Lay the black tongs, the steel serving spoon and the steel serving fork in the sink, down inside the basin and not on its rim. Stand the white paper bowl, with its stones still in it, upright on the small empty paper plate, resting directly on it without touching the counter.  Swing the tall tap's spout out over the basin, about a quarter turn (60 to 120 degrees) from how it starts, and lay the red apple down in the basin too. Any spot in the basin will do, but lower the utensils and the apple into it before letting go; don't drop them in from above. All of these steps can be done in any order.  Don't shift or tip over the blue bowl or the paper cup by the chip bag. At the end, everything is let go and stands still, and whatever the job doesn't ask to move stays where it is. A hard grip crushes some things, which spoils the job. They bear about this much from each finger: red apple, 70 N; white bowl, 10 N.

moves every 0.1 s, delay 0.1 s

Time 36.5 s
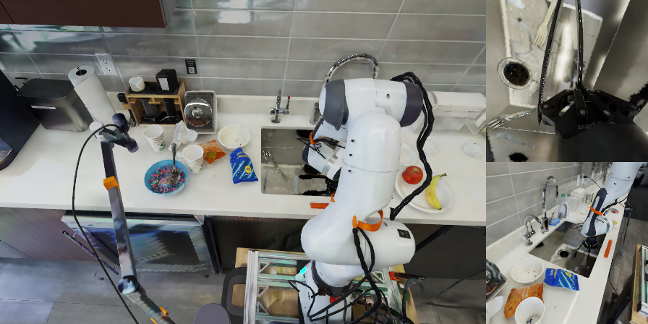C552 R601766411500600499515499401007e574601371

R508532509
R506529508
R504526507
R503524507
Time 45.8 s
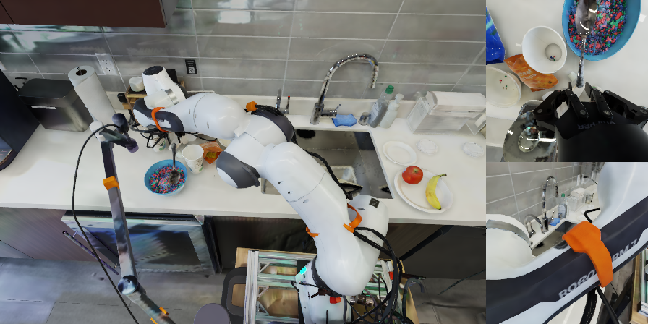C552 R427713445501600501401501485039e507624357

R489501491
R490501491
R494501493
R498500496
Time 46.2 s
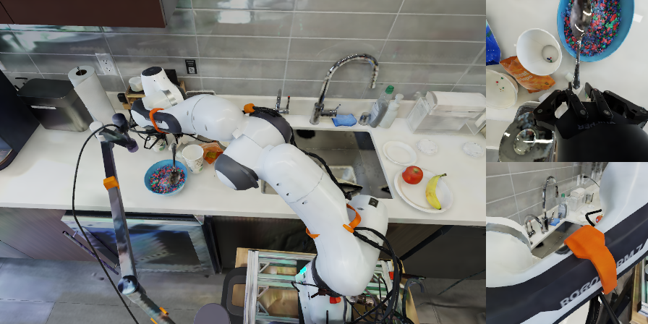C552 R424713443499600501401499485039e506625356

R502500499
R503499500
R503499500
R502499500
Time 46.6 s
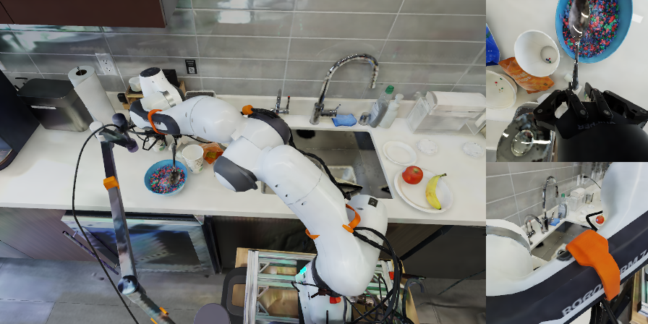C552 R424713443500600500401500485039e506625356

hold
hold
hold
hold
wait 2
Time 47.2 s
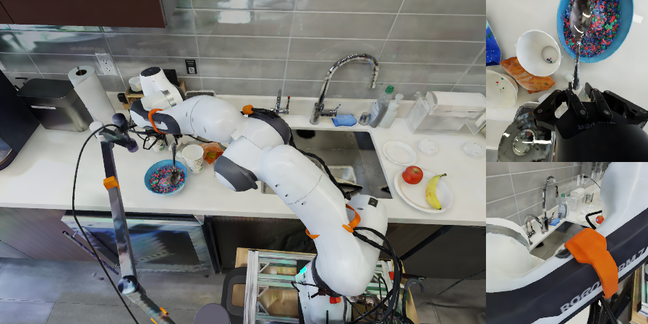C552 R425713443500600500401500485039e506625356

hold
R499509499500501500500
R500517499
R500521499
R500523500
